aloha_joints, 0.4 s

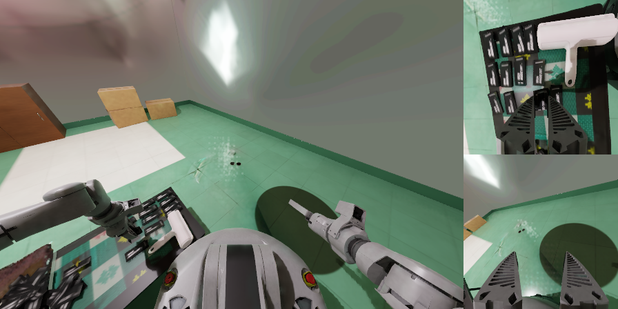R joints -100 16 25 -167 49 -66 -17, 343 -278 223, 78 -1 -62, -32 -86 -39, 119. L joints 91 77 -19 -118 -7 59 -53, 315 490 78, 10 7 -99, -78 -61 -13, 32. Base. Camera 40 28 733, 81 0 -59, 0 -100 0
[1.590, 1.345, -0.336, -2.064, -0.120, 1.023, -0.917, 0.27, -1.748, 0.278, 0.440, -2.913, 0.849, -1.148, -0.304, 0.99, 0.000, 0.000, 0.000]

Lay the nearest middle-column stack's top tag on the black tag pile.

[1.803, 1.212, -0.523, -2.052, 0.033, 0.912, -1.018, 0.23, -1.748, 0.278, 0.440, -2.913, 0.849, -1.148, -0.304, 0.99, 0.000, 0.000, 0.000]
